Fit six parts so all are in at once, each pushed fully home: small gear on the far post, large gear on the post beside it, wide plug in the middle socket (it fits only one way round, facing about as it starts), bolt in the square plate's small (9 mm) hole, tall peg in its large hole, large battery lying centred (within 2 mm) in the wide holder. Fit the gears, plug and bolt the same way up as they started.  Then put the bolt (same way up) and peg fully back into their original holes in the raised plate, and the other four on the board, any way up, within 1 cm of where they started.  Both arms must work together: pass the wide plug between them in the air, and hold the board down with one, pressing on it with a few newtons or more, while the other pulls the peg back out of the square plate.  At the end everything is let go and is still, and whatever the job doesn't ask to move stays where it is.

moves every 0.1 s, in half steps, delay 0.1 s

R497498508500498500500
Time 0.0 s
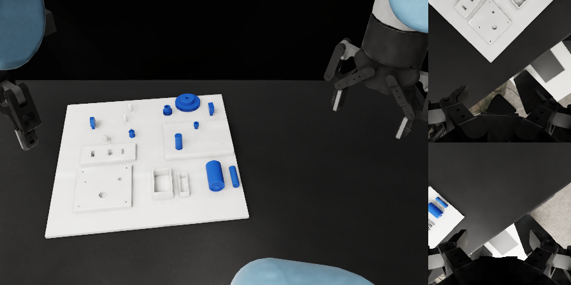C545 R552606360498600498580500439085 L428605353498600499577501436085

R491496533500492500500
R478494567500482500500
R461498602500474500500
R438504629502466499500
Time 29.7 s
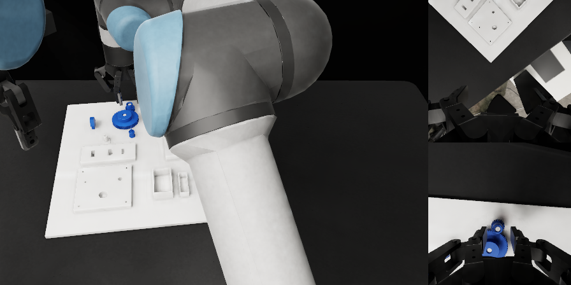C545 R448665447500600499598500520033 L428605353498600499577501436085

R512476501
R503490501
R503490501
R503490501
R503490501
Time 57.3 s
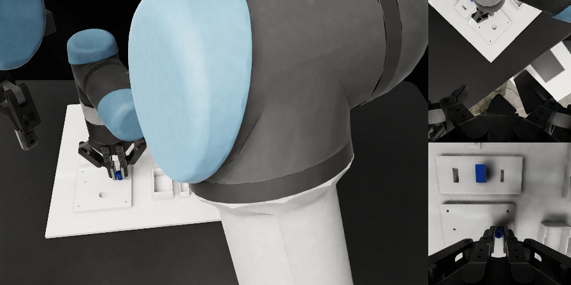C545 R450669391500600500599500513011 L428605353498600499577501436085

R500500500500500500527
R500496500500500500527
R502490499500500500515
R500476500
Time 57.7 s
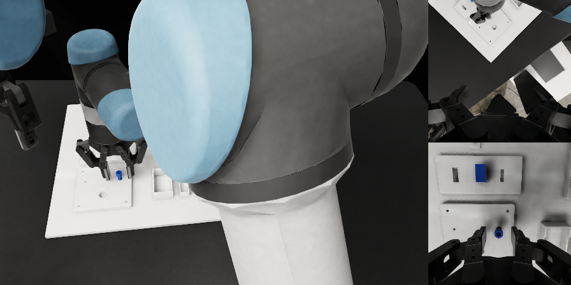C545 R450669390500600500599500513036 L428605353498600499577501436085

R498464501
R506452508
R513446514
R524442524
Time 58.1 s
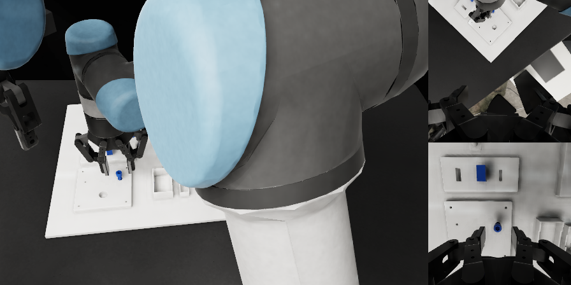C545 R451664390500600499599500514038 L428605353498600499577501436085

R529442529
R521460521
R508476512
R498490505
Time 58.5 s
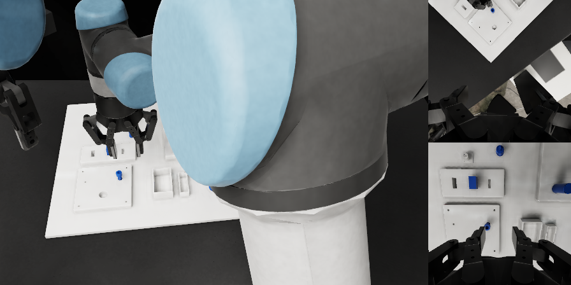C545 R455657394500600499599500514038 L428605353498600499577501436085

R498490505
R500492504
R500492504
R499494503
R499496503
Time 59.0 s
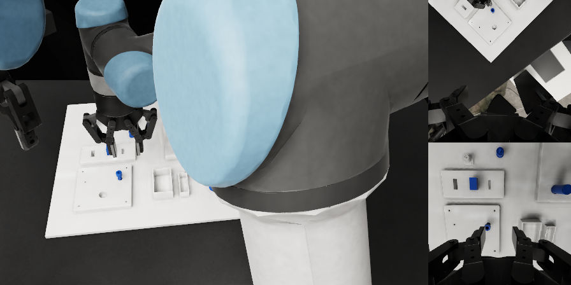C545 R455656394500600500599500514038 L428605353498600499577501436085

hold
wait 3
R548508542
R639524612
R679532636
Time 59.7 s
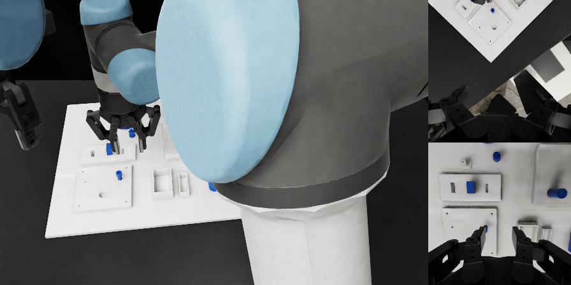C545 R460656399500600500599500514038 L428605353498600499577501436085

R620524584
R539512522
R501508497
R501506497
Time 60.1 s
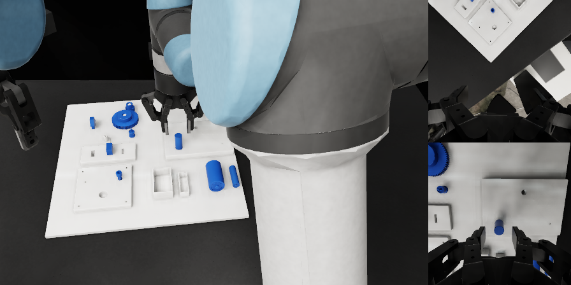C545 R479659413500600500599500513038 L428605353498600499577501436085

R500506496
R501504497
R501504497
hold
hold
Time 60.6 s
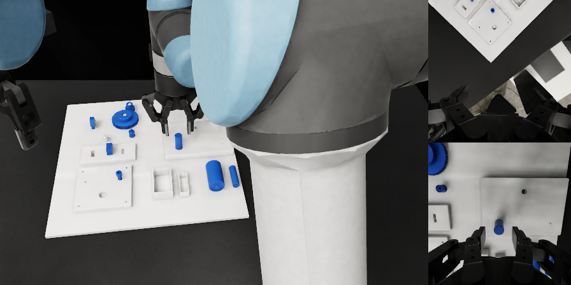C545 R479659413500600500599500513038 L428605353498600499577501436085

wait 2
R500514500
R500538500
R500546500
R500530500
R500508500
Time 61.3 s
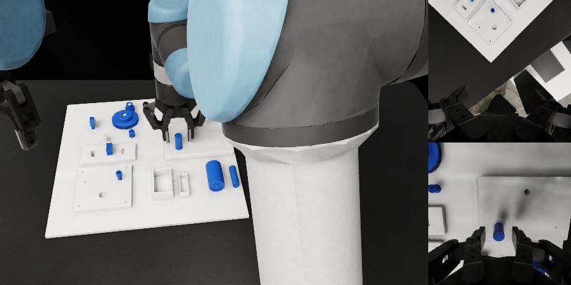C545 R479665413500600500599500513038 L428605353498600499577501436085

hold
hold
hold
R500500500500500500462
R500500500500500500462
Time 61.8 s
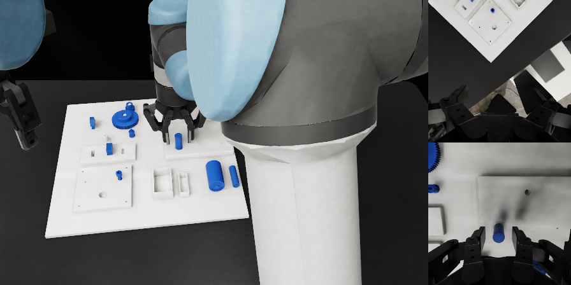C545 R479665413500600500599500513037 L428605353498600499577501436085

R500500500500500500464
R500500500500500500480
R500500500500500500485
R500500500500500500485
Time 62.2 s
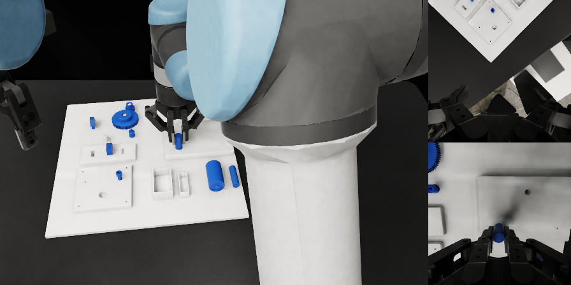C545 R479665413500600500599500513014 L428605353498600499577501436085

R500500500500500500485
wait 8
R498498501
R499496503
R499492503
R499488503
R499486503
R498484505
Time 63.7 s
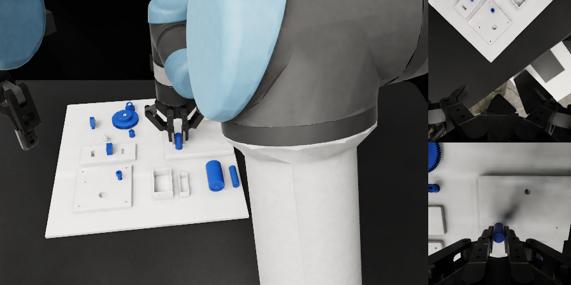C545 R479665413500600499599500513014 L428605353498600499577501436085

R498482505
R497482503
R499480503
R499480503
